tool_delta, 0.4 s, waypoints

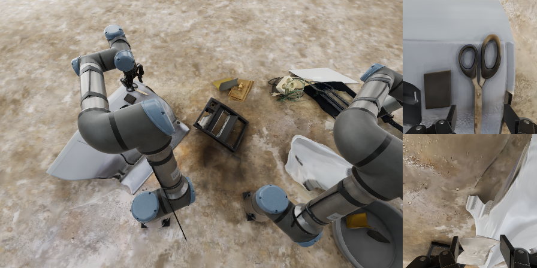R 686 807 475, -53 84 -9, 7 -7 -100, 57. L -357 795 729, 0 100 0, 52 0 85, 64. Camera 1047, 0 88 47, 100 0 0

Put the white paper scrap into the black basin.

R482559430507501512460 L500500500500500500501
